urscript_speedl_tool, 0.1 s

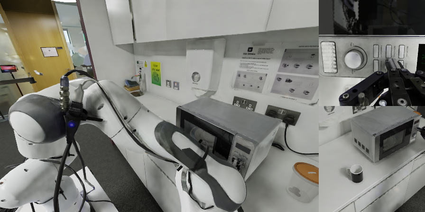R 316 442 388, 73 8 68, 5 -100 6, 0. Camera 593, -1 42 91, 100 3 0

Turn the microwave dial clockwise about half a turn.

speedl(in_tool([0.000, 0.000, 0.000, 0.00, 0.00, 0.00]), a=5)
rq_move(254)
